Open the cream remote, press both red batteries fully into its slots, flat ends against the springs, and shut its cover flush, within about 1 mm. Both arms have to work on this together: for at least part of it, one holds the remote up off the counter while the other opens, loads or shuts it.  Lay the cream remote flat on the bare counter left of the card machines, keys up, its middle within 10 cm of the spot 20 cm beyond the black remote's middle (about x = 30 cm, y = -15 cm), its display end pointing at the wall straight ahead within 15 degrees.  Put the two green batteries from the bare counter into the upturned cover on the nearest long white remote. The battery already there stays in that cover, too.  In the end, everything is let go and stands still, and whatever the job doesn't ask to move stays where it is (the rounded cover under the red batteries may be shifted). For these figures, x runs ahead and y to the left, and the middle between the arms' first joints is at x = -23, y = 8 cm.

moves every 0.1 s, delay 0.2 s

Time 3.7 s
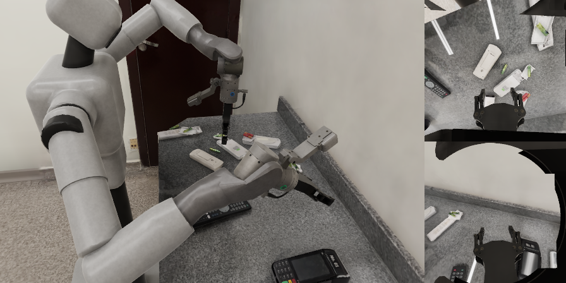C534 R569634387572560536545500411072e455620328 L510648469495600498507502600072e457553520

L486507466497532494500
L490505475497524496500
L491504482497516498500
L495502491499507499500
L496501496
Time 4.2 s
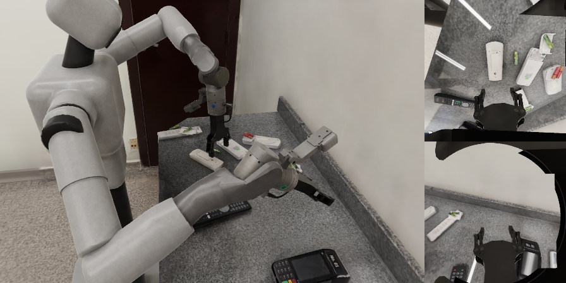C534 R569634387572560536545500411072e455620328 L505651452508600494564499577072e461563522

hold
hold
hold
L498513504500499500490
L496526508499498500490
L493534509499498501493
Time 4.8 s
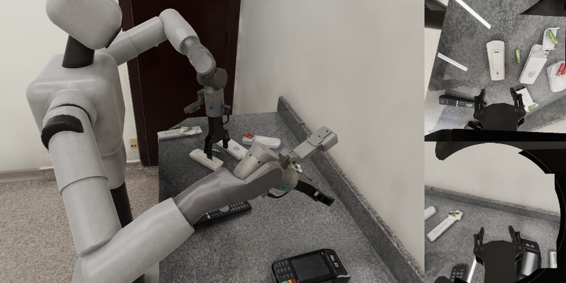C534 R569634387572560536545500411072e455620328 L504651451508599493567500574072e461564523

L492534507e502513504
L494524504e502504499
L497516504
L499507501501500500470
L499504500500500501470
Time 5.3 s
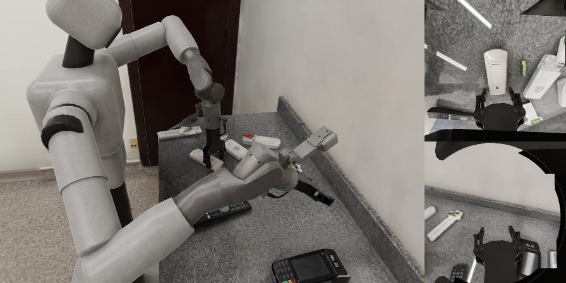C534 R569634387572560536545500411072e455620328 L502665454508599493565500576063e462571525

L500501500500500500481
L500501500500500500486
L500501500500500500486
L500501500500500500486
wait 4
R497498503498494494500 L501486501
R493497506496488489500 L502471501
R486500507492481483500 L507458501499493500490
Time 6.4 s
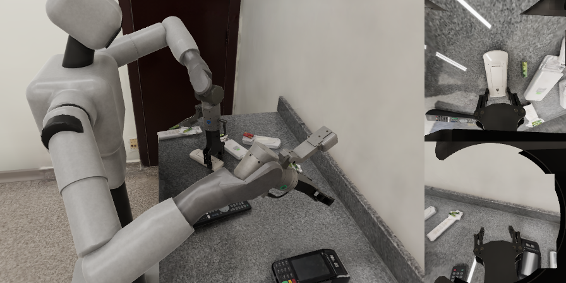C534 R569633388572558538547499412072e453619327 L502666454507599493566501575049e462570525

R483500510490476478500 L508455501499486501490e487458491
R479503511489473475500 L510464504499477503490e487457487
R478503511489471474500 L510474505498470504490
R479503510488471474500 L510481507498467504490
R480500509489472473500 L509482506498467505490
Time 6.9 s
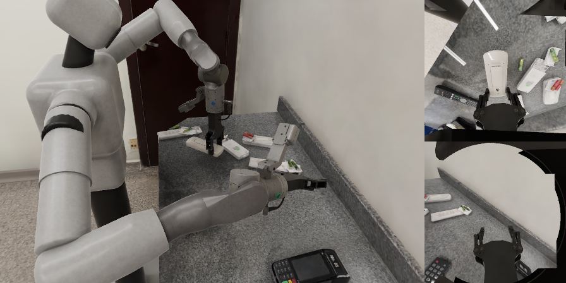C534 R562628394571534561570464439072e444608318 L503649454502600490544508589049e458556522

R481499511490472473500 L509482505497466506490
R483497511490473473500 L509482505497466505490
R484493512491474472500 L508482505497466505490
R484491513492474470500 L506482504497466506490
R484491514493476469500 L507481504497466506490
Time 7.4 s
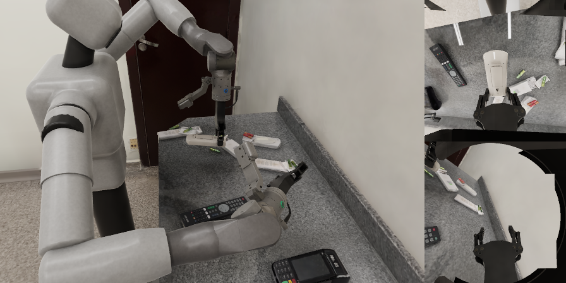C534 R551627401544519588560421487072e445611319 L505641455498599484483515597049e453547519

R485491515494477468500 L507481504497466506490
R484490516495479466500 L507482504496466506490
R484487516497481465500 L507482504496466506490
R478491517497480463500 L507482504496465506490
R471494517496477456500e513475496 L507481503496466506490
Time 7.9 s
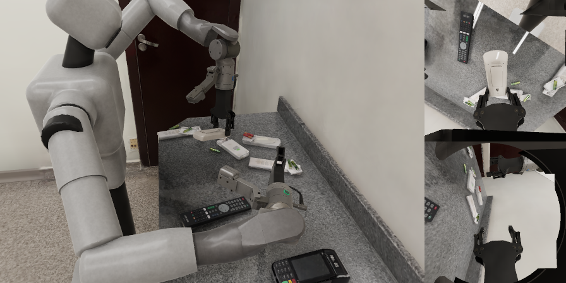C534 R543624408517514598508401513072e455618327 L507633456497597477427514567049e450543520

R463492521498476449500e508484497 L506482503496466506490
R456492524500474442500e504488497 L506481503497466506490
R448492528503473437500e500493497 L506482503497468506490e494500510
R442494530505474435500 L506482501496470505490e495503511
R443497529507477438500 L504486499496477503490
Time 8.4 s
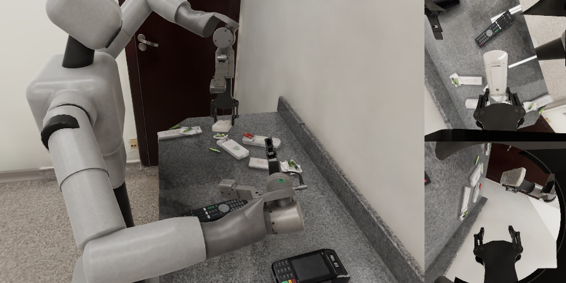C534 R540620414509510599456411513072e458612326 L510626458502596471401505510049e446541523

R455499525509483448500 L502490500498485502490
R473498520509489463500 L500494499499493501490
R481496516509493470500 L501495499
R487496512507495478500e504501503 L501496499
R490498508504496485500e504497501 L501496499
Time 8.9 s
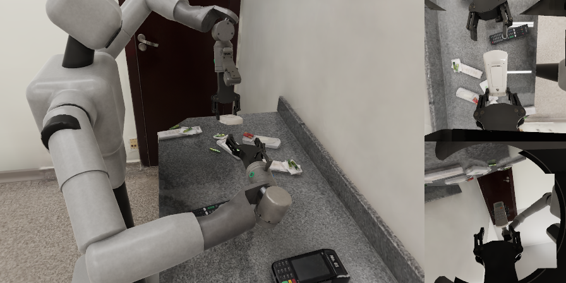C534 R521618425486500599404476486072e458614327 L511622458506595468402500480049e445542526

R496500504501498493500 L501497499
L501497499
L500497499
L500498500
hold
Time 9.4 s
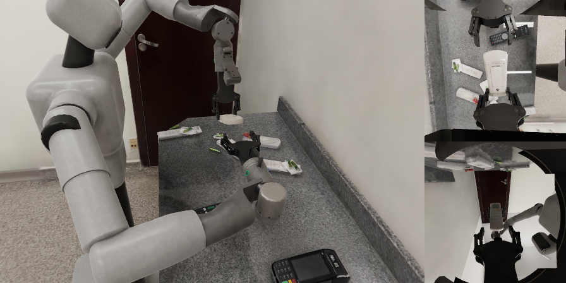C534 R517617429480497598402500480072e459615328 L511621458506595468402500480049e445542526

hold
hold
R497500512
R494499525
R490498537
R489497541500498500500
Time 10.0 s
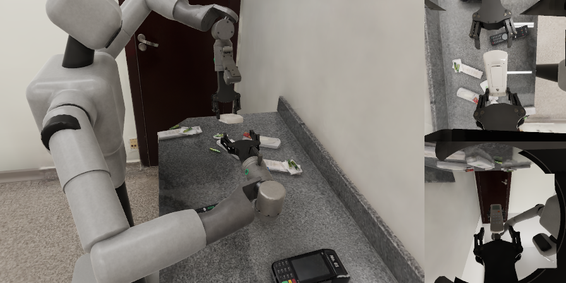C534 R517617430481497598402500481072e459615328 L511621458507594468402500480049e445541526

R490497534e512502510
R493497526e510499507
R496499517
R496499513
R498499507500500500460
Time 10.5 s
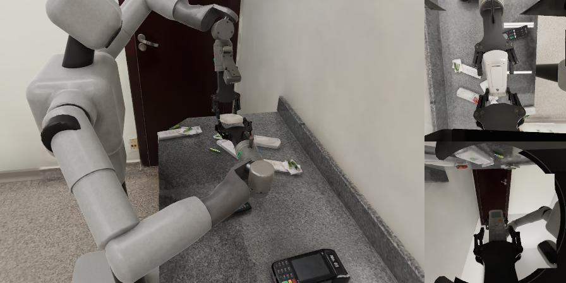C534 R513617448479497598402500479072e464617333 L511621458507594468402500480049e445541526

R499499503500500500460
R500500500500500500468
R500500500500500500482
R500500500500500500482
R500500500500500500482
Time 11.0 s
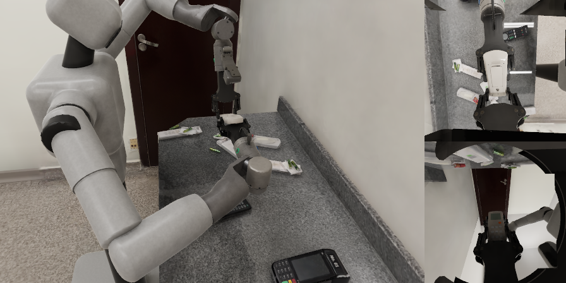C534 R512616450479497598402500479049e464618334 L511621458507594468402500480049e445541526

L500500500500500500514
L500500500500500500512
L500500500500500500509
hold
hold
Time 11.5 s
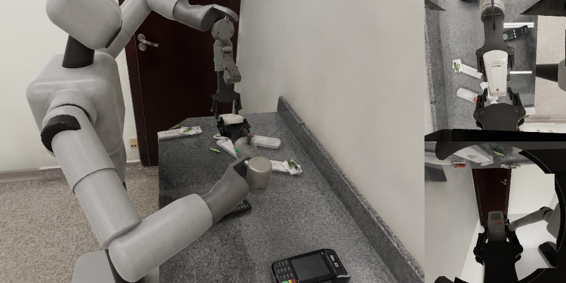C534 R512616450479497598402500479049e464618334 L511621458507594468402500480058e445541526

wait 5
L500495499492500499500
L500489499485500497500
L501484501476499496500
L499481500470499495500
L504482493481499497475
L507484483494500500475
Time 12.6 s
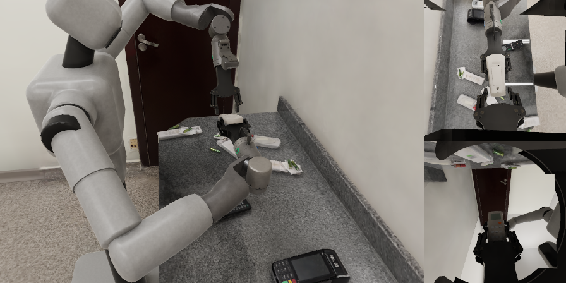C534 R512616450479497598402500479049e464618334 L512615457512583445402500480059e441546535

L514483470506501501483e524490471
L519485466513500502500e531483452
L518486463514501502500
L517487469513500502500
L512495481508500501500
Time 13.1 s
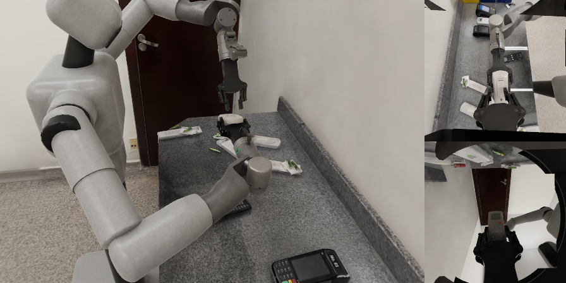C534 R512616450479497598402500479049e464618334 L517607446511583445402499479034e445547531

L507504489504500499500
L504511495
L502514494
L499511499
L498507503
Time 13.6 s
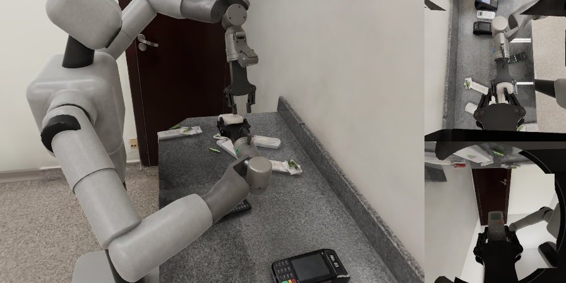C534 R512616450479497598402500479049e464618334 L522607438511588454402501479034e451543517

L499504507
L499505508e501506509
L499502507e500504507
L499498506
L500496507
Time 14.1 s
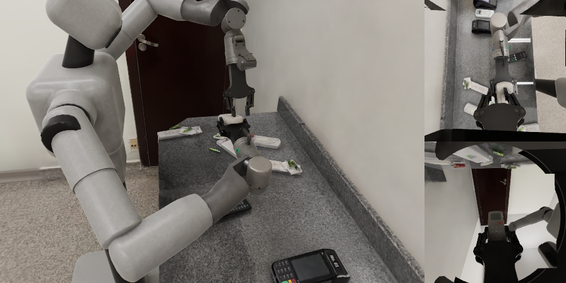C534 R512616450479497598402500479049e465618334 L521609440510588453402500480034e451544519

L500495508
L502499504
L503502501
L503501497
L503500494
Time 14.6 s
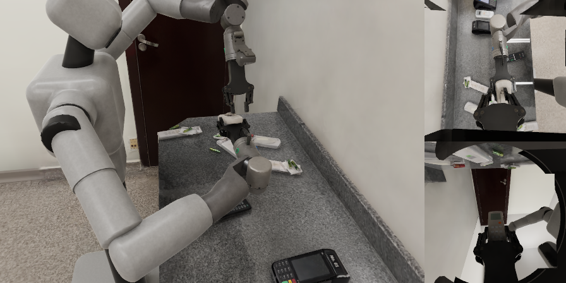C534 R512616450479497598402500479049e465618334 L520606441510588453402500480034e451544520

L495499493
L487500493
L485503500
L487504507
L491507514
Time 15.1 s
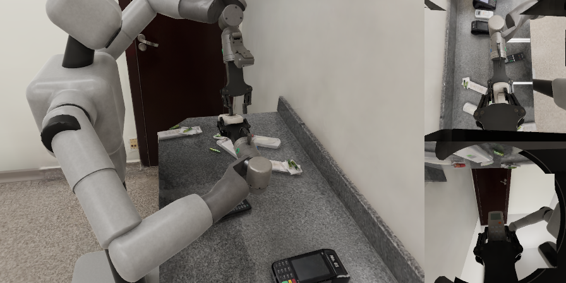C534 R512616450479497598402500479049e464618334 L518607438510588454402500479034e450543520

L493509518
L497510514
L499509507e501508508
L500506502500500500481e503507504
L499503500500500501481
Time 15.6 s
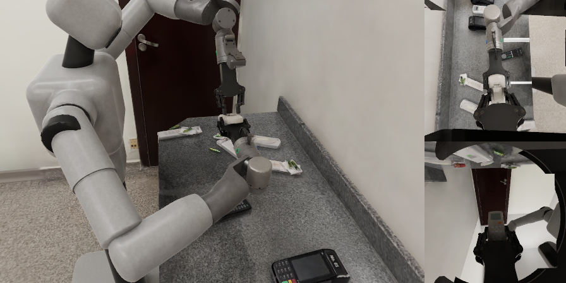C534 R512616450479497598402500479049e464618334 L514610444510588454402500479034e447544526

L499502500500500501488
L500502500500500501492
L500502500500500500492
L500501500500500500492
hold
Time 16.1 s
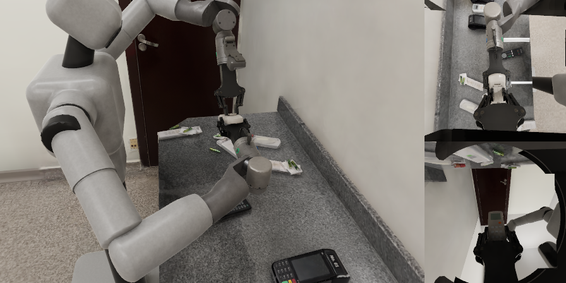C534 R512616450479497598402500479049e464618334 L514611445510588454402500479024e448546527

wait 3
L500497500
L500493500
L500490501
L500487502
L500488511
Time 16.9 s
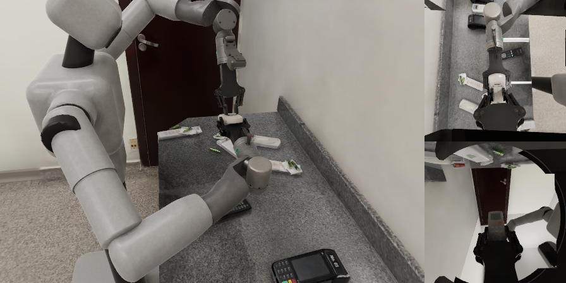C534 R512616450479497598402500479049e464618334 L514610445509588454402499479024e447545527

L501490521
L503506538502499500490
L504521549503500500490
L503530556504499501490
L502533556505499501490
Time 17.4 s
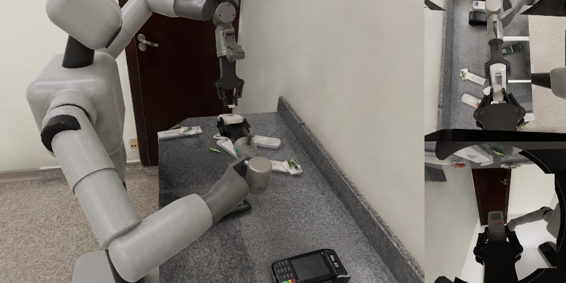C534 R512616450479497598402500479049e464618334 L514609456509589455402500480024e444545531

L501537554507499502490e494515519
L500540553509499503490e497514515
L498543550511499503490
L497543550513499503490
L496545549514499503490
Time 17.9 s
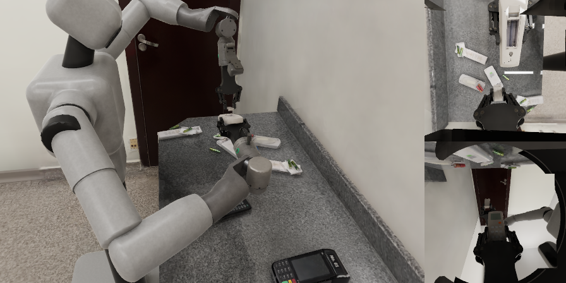C534 R512616450479497598402500479049e464618334 L515625481507593465402500479024e440551540

L497545548514499503490
L497545547514499504490
L497544546514498504490e509521506
L498538535510499502490e508525508
L498533520505499502490
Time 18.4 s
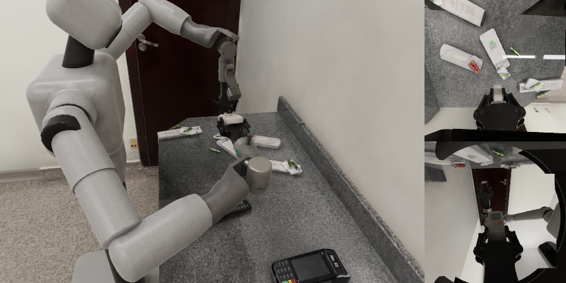C534 R512616450479497598402500479049e464618334 L514650508502600493403500477024e443555541

L501528510
L501528505
L500521502e503519506
L500513501e501517507
L501505498499499499514
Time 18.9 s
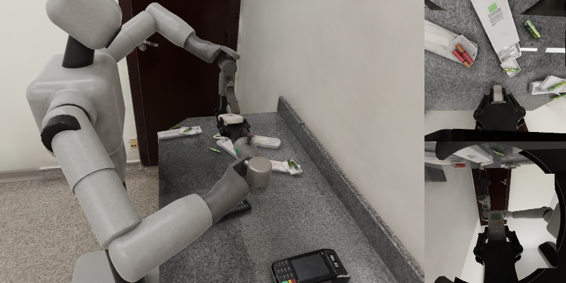C534 R512616450479497598402500479049e464618334 L513664516500600500403500476024e446563543

L501501499500500499511
L502499500500500499508
L502499500
L502498500
L502498500
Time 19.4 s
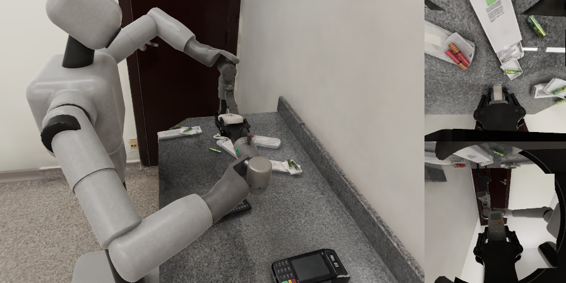C534 R512616450479497598402500479049e464618334 L513668516500600501403500476033e446568545

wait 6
L500486500
L500473500
L507468495496495498500
L514470489492489496500
L524482482487481493482
L531493476483476490482
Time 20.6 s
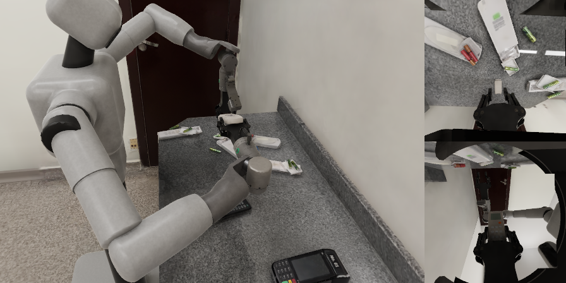C534 R512616450479497598402500479049e464618334 L515658515502600497404501471033e444565545

L528502476482476491488
L526503477483478492500
L519502482487484494500
L512502488491489496500
L505502493496495499500
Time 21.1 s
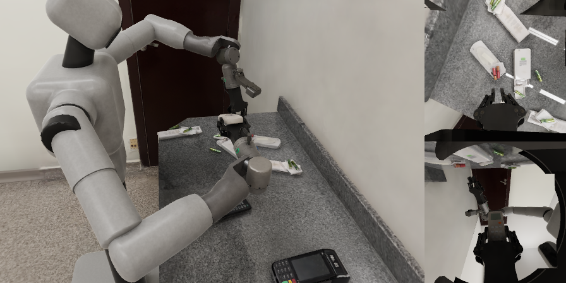C534 R512616450479497598402500479049e464618334 L530654504524594474423502436017e442574550

L499503496
L498502498
L499502499
L499502498
L499502498
L499502499
hold
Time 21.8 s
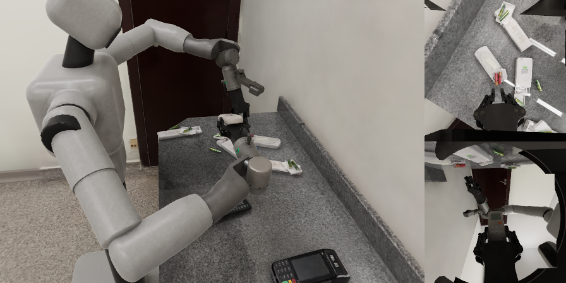C534 R512616450479497598402500479049e464618334 L532654502528592471428500431017e442578551

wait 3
L499510502499501499500
L499521504498502498500
L498525505
L498522504499501500500
L501516502
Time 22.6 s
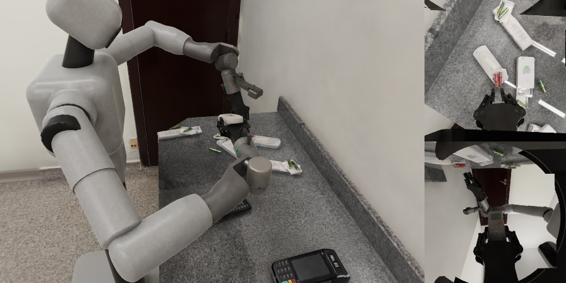C534 R512616450479497598402500479049e464618334 L532658502529591469427501432017e441580552

L501514500
L503508498
L503503496
L504500496
L504499496
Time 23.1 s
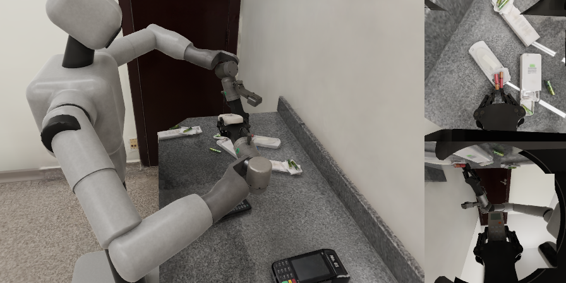C534 R512616450479497598402500479049e464618334 L532665502529590468426500433017e442583551

L503499498500499500489
L501499499500499500489
L500500500500500500494
hold
hold
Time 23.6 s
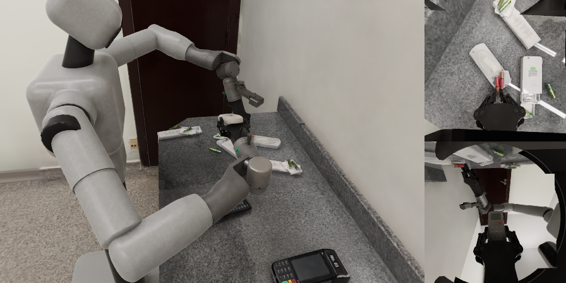C534 R512616450479497598402500479049e464618334 L534665501529590469426500432009e443583550

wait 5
L500490500
L500480500
L499465499
L497455497499501499491
L496447484498507499491
L495446474499512498491
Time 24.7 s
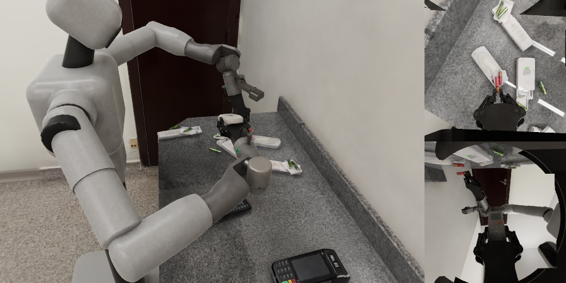C534 R512616450479497598402500479049e464618334 L532657500528591468426500433009e443579550

L494448464499517498491
L492452459498519498491
L493454457499519498491
L492454458499519498491
L488457458502517499491
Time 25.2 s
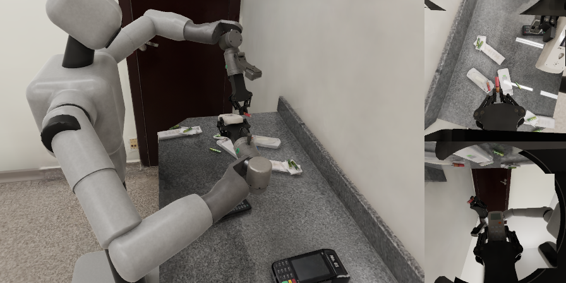C534 R512616450479497598402500479049e464618334 L528632484520589459411498455009e444567546

L485460459504515500491
L477470461509510501491
L473479467513505502491
L474487475512503502491
L481492483510501501491
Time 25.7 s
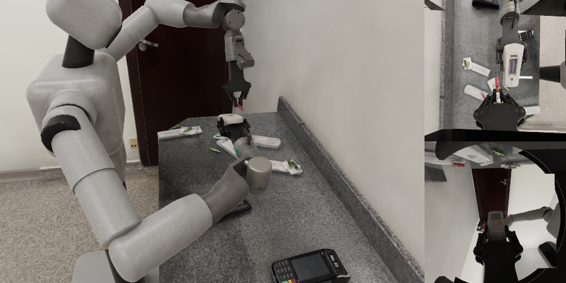C534 R512616450479497598402500479049e464618334 L519615464507592463403499477009e449555534

L491497493505500500491e495482486
L497499497e495488492
L501499503
hold
hold
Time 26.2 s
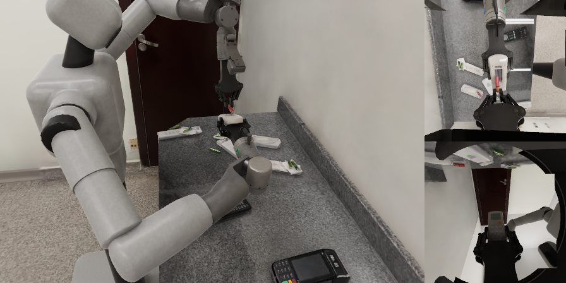C534 R512616450479497598402500479049e464618334 L513612458506596473402500479009e449546526

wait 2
L501504494
L502509489
L501509488
L501505491e501493489
L502501495500499500514e498491491
L501500501501500500507
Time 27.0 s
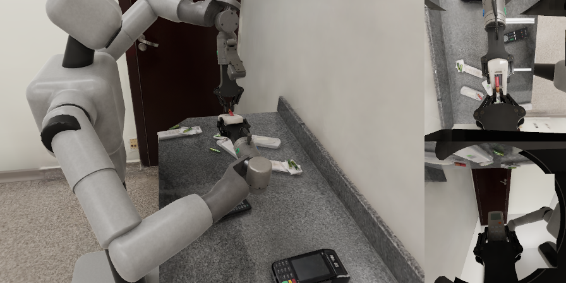C534 R512616450479497598402500479049e464618334 L513614455506596473402500479009e450547525

L501500500500500500505
hold
hold
hold
L500495501492500498500
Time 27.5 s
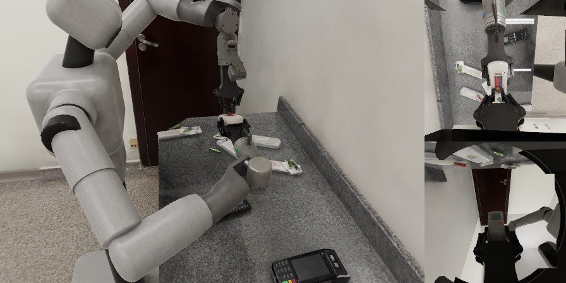C534 R512616450479497598402500479049e464618334 L513615453506596473402500479017e450545523

L499491502484500497500
L498494505474500496500
L496500505468500494500
L495505508466499494488
L493506506466500495488
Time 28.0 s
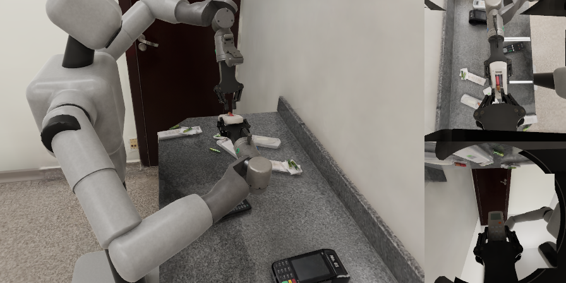C534 R512616450479497598402500479049e464618334 L514612454512585448402501479017e445553537

L495507505473500496494
L496507504481500497500
L497507497490500499500
L500509493496500500500
L500503490
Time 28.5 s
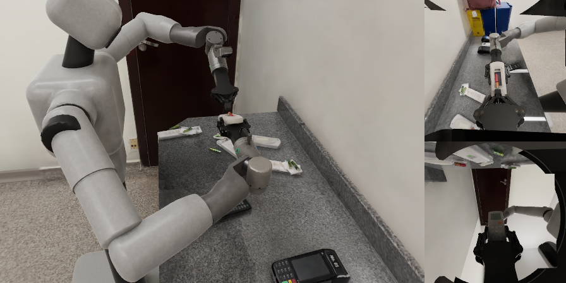C534 R512616450479497598402500479049e464618334 L513614456518552416402500479001e433573555

L500499490
L501496490
L501497491
L501497491500500500505e506504497
L500498490500500500505e506505497
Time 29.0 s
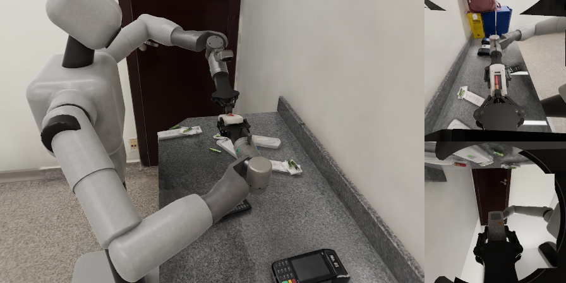C534 R512616450479497598402500479049e464618334 L513615453518550415402500479000e435574555

L500500490500501500505
L499501491500501501505
L497496502500500501505
L495491511501500501505
L494491520507500501515
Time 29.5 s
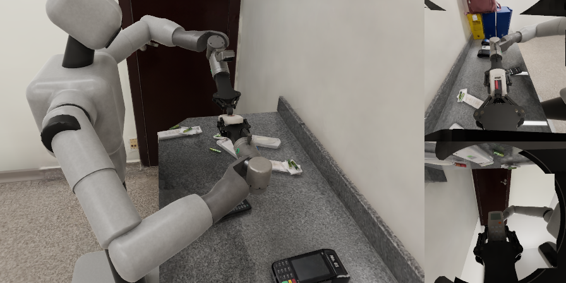C534 R512616450479497598402500479049e464618334 L514613449518550415402500479000e437574553

L495494524512500501515
L497496520511500501510
L499498516509499501500
L499500508505500501500
L500499502
